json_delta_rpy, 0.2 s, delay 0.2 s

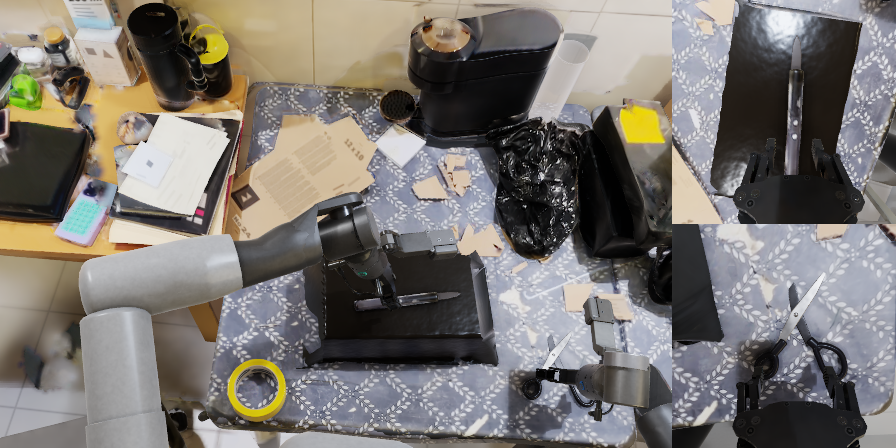R 343 -394 69, 28 -1 -96, -5 -100 -1, 68. L 440 -64 176, 9 -33 -94, -97 -24 -1, 42. Camera -2 19 1200, 48 3 -87, 9 -100 2

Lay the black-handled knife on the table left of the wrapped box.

{"right": {"position": {"x": -1.1, "y": -0.6, "z": -1.2}, "rotation": {"roll": 0.3, "pitch": 0.6, "yaw": 0.1}}, "left": {"position": {"x": -2.6, "y": -4.9, "z": -1.9}, "rotation": {"roll": 0.0, "pitch": 0.3, "yaw": -0.8}, "grip": 0.56}}
